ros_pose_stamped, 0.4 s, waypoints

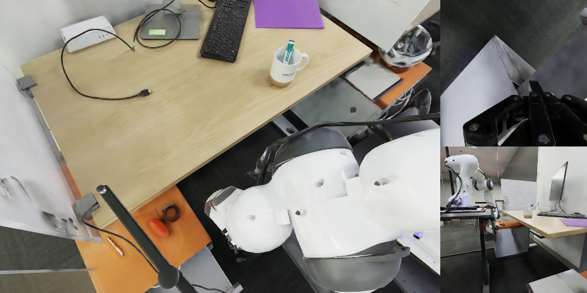R 217 353 -319, 1 37 -93, -71 66 26, 0. Camera 163 445 676, 37 -26 -89, -56 -83 1
pose: {position: {x: 0.2175, y: 0.3532, z: -0.3187}, orientation: {x: -0.375, y: 0.908, z: 0.171, w: 0.074}}
gripper: {position: 0.0001}

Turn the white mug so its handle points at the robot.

pose: {position: {x: 0.2818, y: 0.3368, z: -0.2585}, orientation: {x: -0.195, y: 0.970, z: 0.143, w: 0.032}}
gripper: {position: 0.0000}
